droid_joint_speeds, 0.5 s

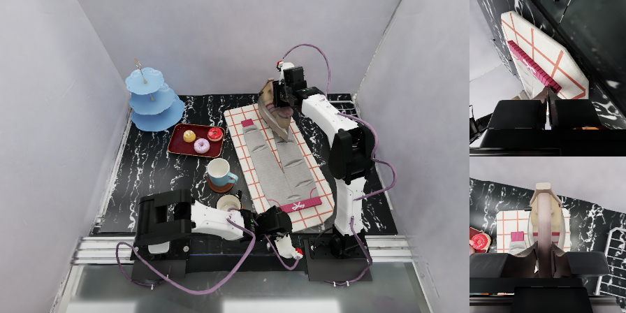R joints 18 124 108 -23 2 4, 563 -133 154, 76 20 -61, 24 -97 -2, 26. L joints -84 104 52 4 -16 73, 120 -111 43, 35 -61 -71, -35 62 -70, 0. Camera -124 33 850, 51 2 -86, 0 -100 -3

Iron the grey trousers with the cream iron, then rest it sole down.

[0.01, 0.00, -0.02, 0.01, 0.01, 0.00, 1.00, 0.00, 0.00, 0.00, 0.00, 0.00, 0.00, 1.00]
